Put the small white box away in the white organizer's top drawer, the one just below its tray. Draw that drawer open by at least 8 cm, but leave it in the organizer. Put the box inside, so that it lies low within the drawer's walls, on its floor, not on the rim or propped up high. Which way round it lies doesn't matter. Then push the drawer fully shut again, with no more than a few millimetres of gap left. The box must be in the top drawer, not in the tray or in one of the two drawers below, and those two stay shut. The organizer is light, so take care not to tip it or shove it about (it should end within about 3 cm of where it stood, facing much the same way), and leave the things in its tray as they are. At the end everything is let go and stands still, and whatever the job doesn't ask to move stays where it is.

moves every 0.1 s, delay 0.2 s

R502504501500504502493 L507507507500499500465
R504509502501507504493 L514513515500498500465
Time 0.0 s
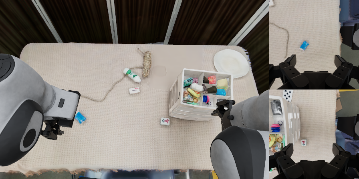C569 R568636268500600502492502400085e557552149 L444640276498600497488497401085e434552161

R507514503501512507493 L523522522500497500467
R508519504502514509500 L530529527499495500483
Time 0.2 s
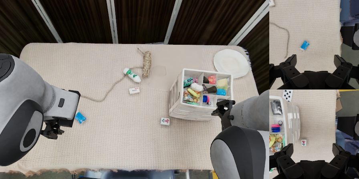C569 R569636268500600502490502400078e557552149 L444640278498600499488499401068e434552162

R508524504501516510500 L535534530498495499500
R505521503500512507500 L528526523497496499500
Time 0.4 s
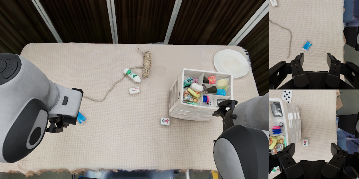C569 R570637269497600504485503401078e557552149 L447643281497600500489500401050e435550165

R505522503500513507500 L528525524497495498500
R505522504501514508500 L529524526497495498500
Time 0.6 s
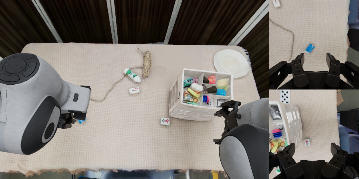C569 R571639269493600505478503402078e557552150 L451648285497600500491500400050e436548171

R506524504501516510500 L532526530498494498500
R505521502501513508500 L528522524498495499500
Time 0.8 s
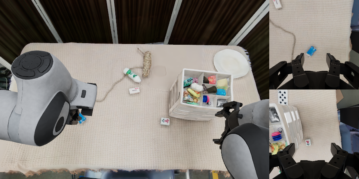C569 R572641270491599506473503404078e557552150 L454651288497600500493500400050e437546177

R506522502500513508500 L529525525498495499500
R506522503500514508500 L531526526498495498500
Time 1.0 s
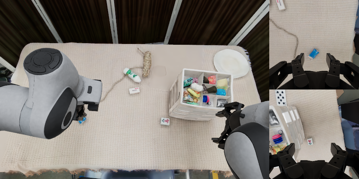C569 R573643270487599508466503406078e558551151 L458654292497600500495500400050e438545183

R507524504501516509500 L533529529498494498500
R506521503500513508500 L528524523498495498500
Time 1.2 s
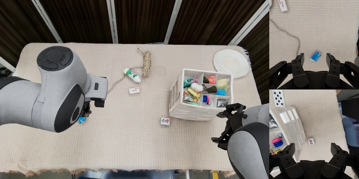C569 R574645271484598509461503408078e558551152 L461657295497600500496500400050e439545189

R506522503500513508500 L529526524498495499500
R506523503500514508500 L530527526498495499500
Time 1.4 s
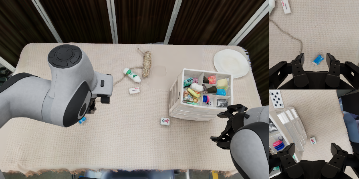C569 R575647271481598512455502411078e558550153 L465660299498600500498500400050e440544195

R507524504501516509500 L533529529499495499500
R506522502500513507500 L527524524498496499500
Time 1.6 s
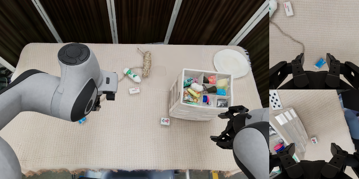C569 R576649272479597513450501413078e559550154 L468663302498600500500500400050e441545201

R507522502500513508500 L526526526498496500500
R507522503500514508500 L526527528499495500500
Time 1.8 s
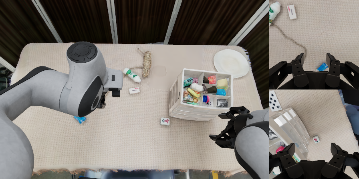C569 R577652272476596516444500417078e559549156 L473667305499600500502500400050e442545207

R508524504501516509500 L529530531499495501500
R506521502500513507500 L524525525499496501500
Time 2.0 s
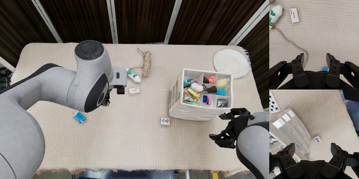C569 R578653273474595518440498420078e560549157 L476669309500600499504499400050e443546212

R506522501500513507500 L525527526499496501500
R506522502500514508500 L526529528500496501500
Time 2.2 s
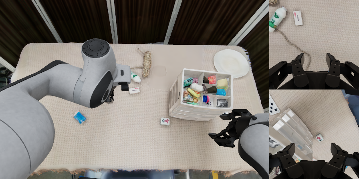C569 R579656274471593521435497424078e561548158 L480673312500600499506499400050e444548218

R508524503500516509500 L529531531500496501500
R506521502500513507500 L524526525500497501500
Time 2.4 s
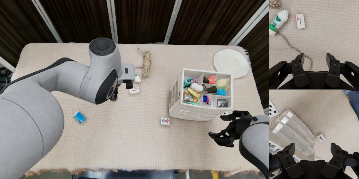C569 R580658274470592523430495428078e561548160 L483676316501600499508499400050e446550223

R507524502500513507500 L525529524499497501500
R507527504500513508500 L526532524499496501500
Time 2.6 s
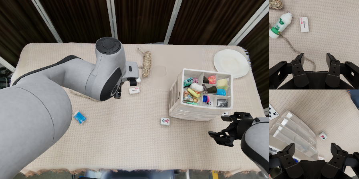C569 R582660274468591526425493434078e562548161 L487679319501600500509500400050e447552228

R508530505500514509500 L528535526500495501500
R506527504500510507500 L523530522500496502500
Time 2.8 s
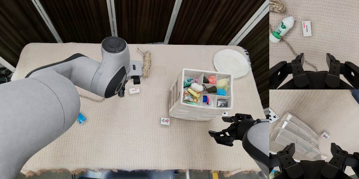C569 R583662275467590529421491439078e563547163 L490683322501600499511499401050e448554233

R508528505500511507500 L523535520500496502500
R508526506500512507500 L521536518500496502500
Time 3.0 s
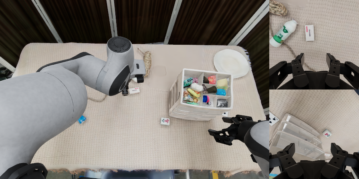C569 R585665276465588532418487445078e565546166 L494687325501600499513499401050e450557238

R508525506501512507500 L520535517501495501500
R507521505500509505500 L516529513501496501500
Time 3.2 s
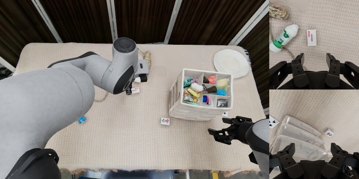C569 R586668277463586535415484450078e567546169 L497691327501600499514499401050e452560242

R508521507500512506500 L513527510500497502500
R508520509501514508500 L509523507500497502500
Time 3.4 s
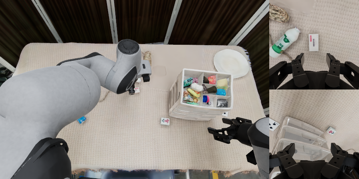C569 R587670277463584538413482455078e568545172 L500695328502600500516499401050e454563245

R509518510501513507500 L507519506501497502500
R510517510500514503500e502498529 L505514505
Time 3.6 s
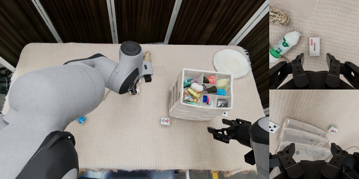C569 R587672278462582542410478461078e569545174 L501698329502600499517499402050e455565247

R510515511500515500500e499498526 L502510504
R508514511500514498500 L501507503
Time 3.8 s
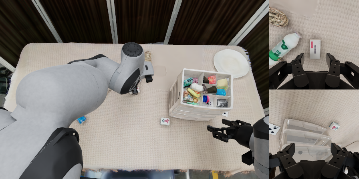C569 R589673279462580546409476467078e570545176 L502700329502600499518499402050e455566248

R506512510500515491500 L500505504
R506511509500516486500 L500504503
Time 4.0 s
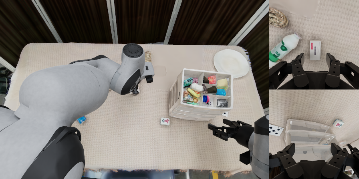C569 R590674281466580550406476475078e570545178 L502701330501600500519499402050e456567249

R503510507499515483500 L501504502
R500510504498514483500 L501503501
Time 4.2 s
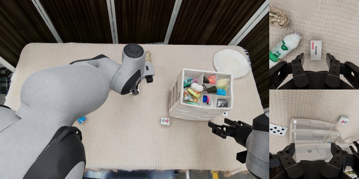C569 R592675283476581554403482484078e569545180 L502701330500600500519500402050e456567249

R500509503497511486500
R503508504497508488500
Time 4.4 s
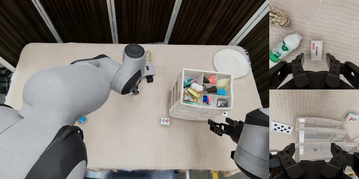C569 R592675283487582556401490492078e569545182 L503702330500600500519500402050e457568249

R505508505497504492500
R505508504497502495500
